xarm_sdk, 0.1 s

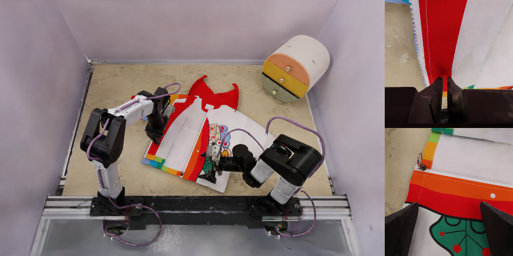R 162 -24 40, 16 94 -30, 99 -16 2, 85. L 271 164 43, -5 -6 -100, -33 -94 7, 7. Camera -148 16 971, 46 0 -89, 0 -100 0
right.set_servo_cartesian([161.9, -23.9, 39.5, 176.4, -72.6, 84.2])
right.set_gripper_position(812)
left.set_servo_cartesian([271.5, 164.1, 42.7, 175.7, 1.3, -19.4])
left.set_gripper_position(68)

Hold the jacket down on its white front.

right.set_servo_cartesian([163.7, -27.8, 26.2, 181.6, -69.4, 77.7])
right.set_gripper_position(820)
left.set_servo_cartesian([270.2, 148.8, 71.0, 181.3, 0.8, -19.3])
left.set_gripper_position(0)
